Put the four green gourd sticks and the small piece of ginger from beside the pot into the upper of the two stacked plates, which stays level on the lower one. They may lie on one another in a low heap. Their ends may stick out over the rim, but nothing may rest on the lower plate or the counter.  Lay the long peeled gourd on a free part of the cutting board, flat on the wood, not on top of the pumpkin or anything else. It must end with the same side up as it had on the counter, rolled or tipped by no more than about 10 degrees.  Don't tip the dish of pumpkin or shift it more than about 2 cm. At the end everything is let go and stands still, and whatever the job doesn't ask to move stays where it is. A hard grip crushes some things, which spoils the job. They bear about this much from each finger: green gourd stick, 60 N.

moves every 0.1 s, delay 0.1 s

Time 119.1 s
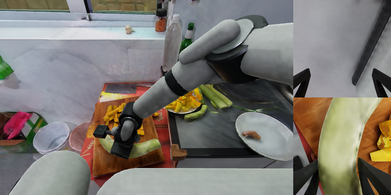C545 R474645315476597507525500597051e536533305 L419730251500600500597500525089e434601227

R494505499
R493504501
R493504500
R493504500
R493502500
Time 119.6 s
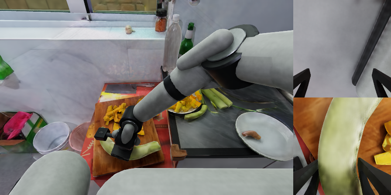C545 R474649314476597506525500597051e535536305 L419730251500600500597500525089e434601227

R493499501
R492496501
R493496501
R494496501
R493496501
R495497502
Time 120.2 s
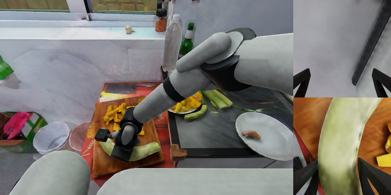C545 R474650314476597506525500597051e535536305 L419730251500600500597500525089e434601227

R495497501
R496498501
R498499500
hold
hold
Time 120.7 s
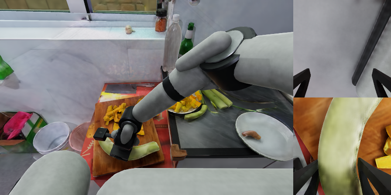C545 R473649315475597506525500597051e535537305 L419730251500600500597500525089e434601227

R499505500
R499509501
R500512500
R502513498
R503509498
R502505499
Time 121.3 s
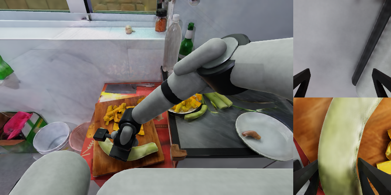C545 R472652315475597506525501597051e534539305 L419730251500600500597500525089e434601227

R502503499500500499516
R502503499500500499516
R503503499500500499515
R503503499
R503503500
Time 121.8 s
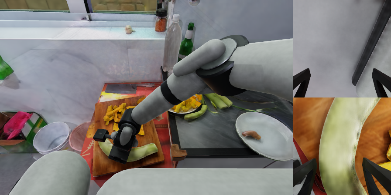C545 R471652315474596506525501597065e534539305 L419730251500600500597500525089e434601227

R502502500
R501502499
R501492499
R501483499
R502474500
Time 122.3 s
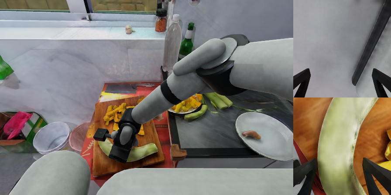C545 R471650315475597506525501597065e535536305 L419730251500600500597500525089e434601227

R503472501
R516473506502502500500
R526474509502504501500
R541472513502506501500
R548467516503507502500
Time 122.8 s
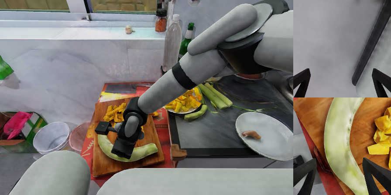C545 R480637316474596507528501596065e543524303 L419730251500600500597500525089e434601227

R552465517503508502500
R553466516503508502500
R546473514502507502500
R540480510501506502500
R534482509502505502500e525479481
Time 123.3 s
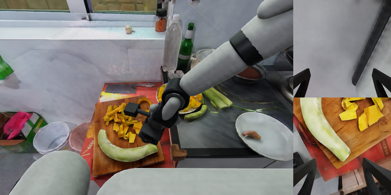C545 R503623322472595514539498592065e561508297 L419730251500600500597500525089e434601227

R523487504501503502500
R525489506501504502471
R529489506501506503471
R537489507502507502484
R526491507502505502500
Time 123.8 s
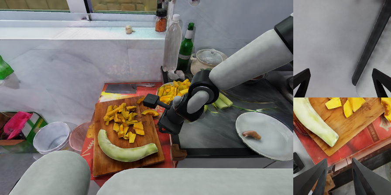C545 R518617325471594519548497588034e572503290 L419730251500600500597500525089e434601227

R524494506501505502500e528502487
R529496506501506503500e534505485
R538496507501509503500
R526497504501506503500
R525498504501506503500
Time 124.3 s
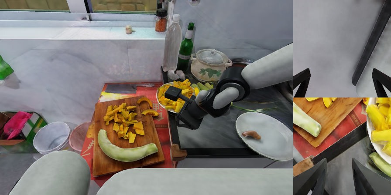C545 R533615329470592525557496582035e585502282 L419730251500600500597500525089e434601227

R528497507501507503500e528508482
R537497510502508503500e533510478
R527499506501507503500
R524499506500506503500
R528498511501506503500
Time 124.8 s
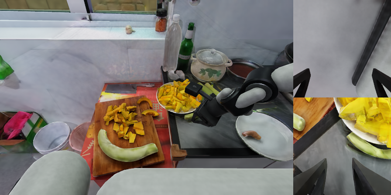C545 R544613332468590530565498576035e595505274 L419730251500600500597500525089e434601227

R536497514502507503500e522509481
R529499510502506501500e520511484
R526499509500506502500
R529499513500506502500
R535495520502506503500
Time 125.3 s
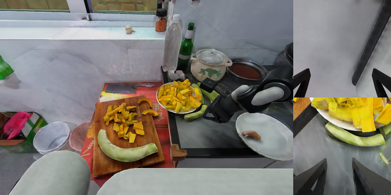C545 R559613337469589534572499569035e601507269 L419730251500600500597500525089e434601227

R525496514502505502500
R522497514502504502500e509507493
R525496518502504502500e509508495
R534497519501506502500
R527500511500505501500
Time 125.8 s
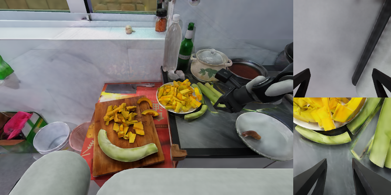C545 R573611346469586540578499563035e604509267 L419730251500600500597500525089e434601227

R522498513501504502500
R525495518501504502500
R533495522501505502500
R523497516501504502500
R516500513501503502500
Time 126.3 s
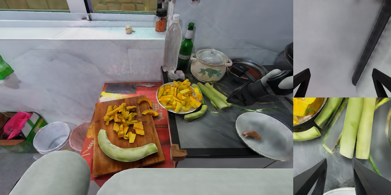C545 R587610354471585543582499557035e605511267 L419730251500600500597500525089e434601227

R515502513501502502500
R517501514501503501500
R512501511
R506501509501501502500
R504501507e504507502
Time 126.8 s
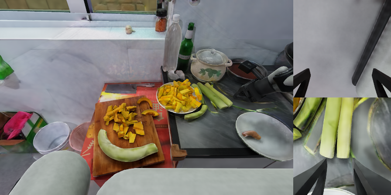C545 R594611359472585545585500553035e605513269 L419730251500600500597500525089e434601227

R501503505
R500506502
R501509499
R500509501
R499507503
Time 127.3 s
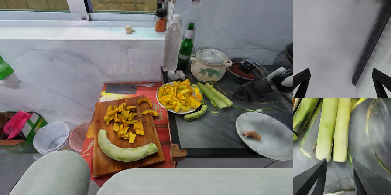C545 R594613360471584545585501553035e606515271 L419730251500600500597500525089e434601227

R498505503
R499501503
R500498504
R500498504
R499498503
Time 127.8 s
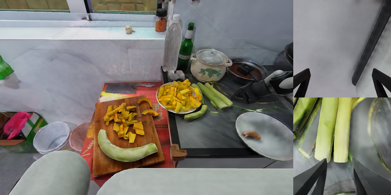C545 R593615360470584545585501553035e605516272 L419730251500600500597500525089e434601227

hold
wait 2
R499505502500501500500
R499508504
R499510504500502500500
R499508503
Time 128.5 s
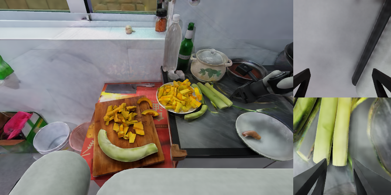C545 R593617362471584546585501553035e605518273 L419730251500600500597500525089e434601227

R499507503
R500507503
R500508503
R500507502
R500504501
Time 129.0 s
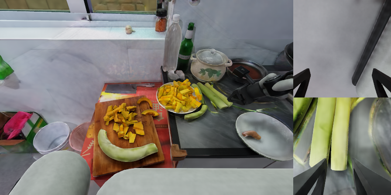C545 R592620363471584546585501552035e605520275 L419730251500600500597500525089e434601227

hold
hold
hold
R501505502500502500500
R501509503499503500500
R500509501
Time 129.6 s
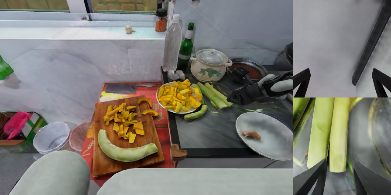C545 R593621364472584546586501551035e605521276 L419730251500600500597500525089e434601227

R499508500
R500508501
R500508501
R499508501
R500507502
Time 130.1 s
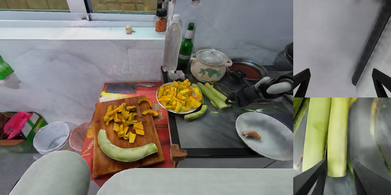C545 R592625364472584546587501550035e604523278 L419730251500600500597500525089e434601227

R502508503
R501506502
R500503500499500500490
R500501499500500500490
R500501500500500500481
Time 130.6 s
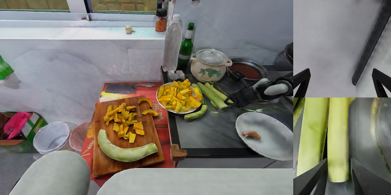C545 R593626365472584546587502550028e604524280 L419730251500600500597500525089e434601227

R501501499500500500482
R501501499500500500482
R500501499500500500490
R500501499500500500490
R500501499500500500490
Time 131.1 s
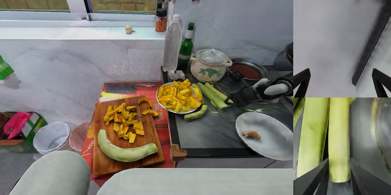C545 R593626365472584546587502550027e604524279 L419730251500600500597500525089e434601227

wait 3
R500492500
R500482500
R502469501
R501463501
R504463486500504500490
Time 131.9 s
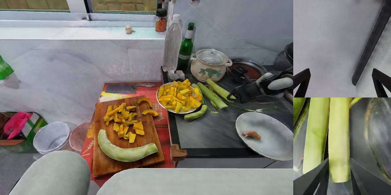C545 R593617366474584548587500549017e605519275 L419730251500600500597500525089e434601227

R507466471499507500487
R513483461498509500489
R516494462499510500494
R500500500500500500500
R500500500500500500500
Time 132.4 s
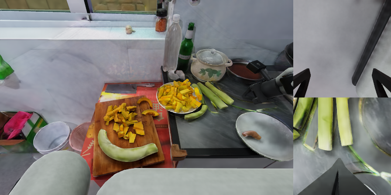C545 R597609352478585548592501540000e607511263 L419730251500600500597500524089e434601227

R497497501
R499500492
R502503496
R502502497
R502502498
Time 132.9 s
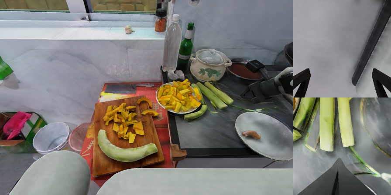C545 R595608354478584549591500541000e607511264 L419730251500600500597500525089e434601227

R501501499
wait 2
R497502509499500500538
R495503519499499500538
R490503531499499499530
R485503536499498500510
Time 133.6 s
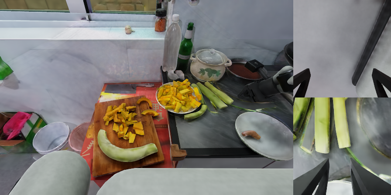C545 R596608359480585549592500539037e606513268 L419730251500600500597500525089e434601227

R484504532
R487508525498498501500
R489510519
R490508517
R490507513
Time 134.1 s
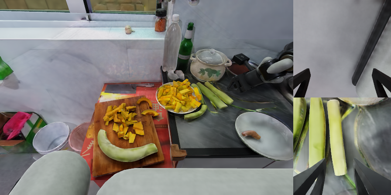C545 R592611372479586547591500541038e602517279 L419730251500600500597500525089e434601227

R493505512499498500500
R494504508
R494504506
R495506504
R496508503
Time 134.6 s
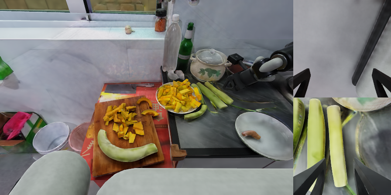C545 R591614375479586546591500541038e600520283 L419730251500600500597500525089e434601227

R495507504
R495505505
R496501505
R497499503
R497498503
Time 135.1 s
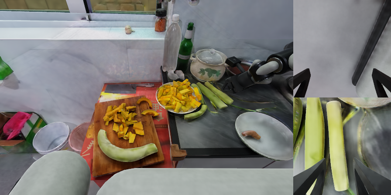C545 R590617375479587545591500541038e599522284 L419730251500600500597500525089e434601227

R497498503
R497499503
R497498503
R498499502
R498500501
R498500501
hold
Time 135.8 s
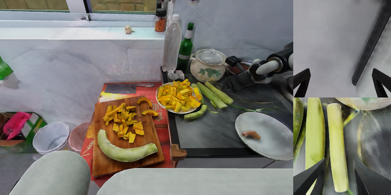C545 R590616375479586546591500542038e599522284 L419730251500600500597500525089e434601227

hold
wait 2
R499509502501499500500
R497516504501498501500
R497515501
R497513500
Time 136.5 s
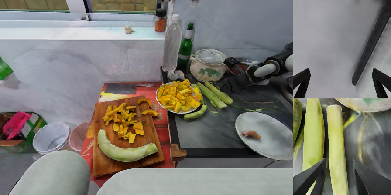C545 R589620376477586546590501544038e599524286 L419730251500600500597500525089e434601227

R498510502
R499508502
R499509500
R500508502
R499508502
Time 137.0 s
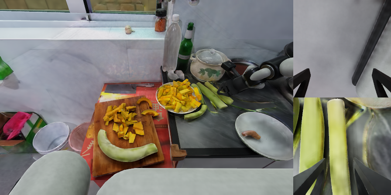C545 R588623377477586546590501544038e598527288 L419730251500600500597500525089e434601227

R499506501
R500506501
R501506502
R500508501
R500506500500499499493
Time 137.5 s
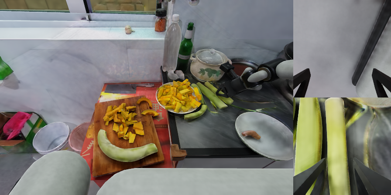C545 R588626378477586546590501544038e598529289 L419730251500600500597500525089e434601227

R500502501500500499493
R501500501500500500486
R501500500500500500486
R501501500500500500486
R501501500500501500493
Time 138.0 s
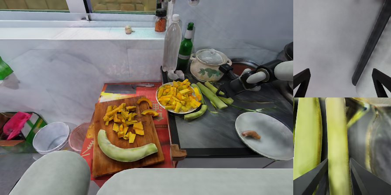C545 R588627378476586546589501545028e597529289 L419730251500600500597500525089e434601227

R501500500500501500493
R500500500500500500493
R500501499
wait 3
R501494496
R503488493
R504476495
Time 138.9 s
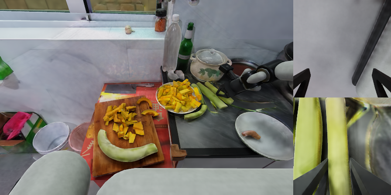C545 R588625377476585546589501545028e598527287 L419730251500600500597500525089e434601227

R504470498
R505462491501503499490
R507458483501505499490
R514473472500508499490
R519488468500510499490
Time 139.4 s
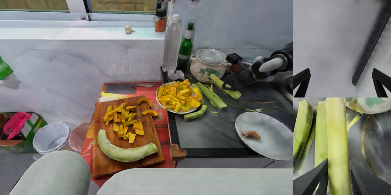C545 R589608372479585549592500540028e602518279 L419730251500600500597500525089e434601227

R518500462499510499490
R512502474500507499490
R511497478501507500490e511498477
R511496473501508500490e512497473
R514500464500510500490
